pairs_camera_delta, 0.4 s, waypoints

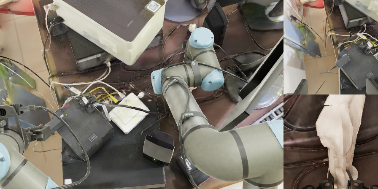R 185 -45 1542, 0 42 91, 100 5 -2, 19. L -310 93 1066, -5 -14 99, 99 -11 4, 88. Camera 1461, 0 -34 -94

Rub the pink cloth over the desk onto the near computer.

R: position x=+0 y=+0 z=+0 grip=-19
